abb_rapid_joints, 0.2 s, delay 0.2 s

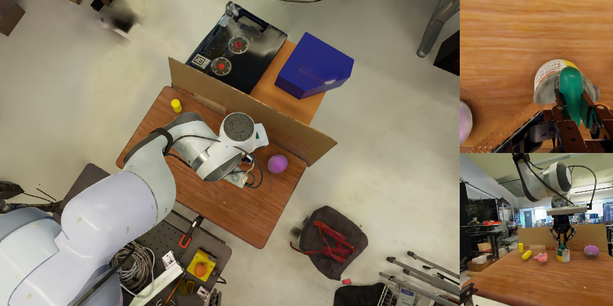R joints 2 33 -12 -110 10 141 -21, 615 -98 75, -2 0 -100, -9 100 0, 18. Camera 461 -167 1056, 15 8 -98, 54 -84 1
MoveAbsJ [2.4,33.2,-12.0,-109.7,9.6,141.1,-20.6], vmax, fine, tool0;
g_MoveTo 18.2;

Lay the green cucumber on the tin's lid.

MoveAbsJ [2.1,34.2,-11.6,-108.8,10.1,142.2,-21.0], vmax, fine, tool0;
g_MoveTo 46.5;
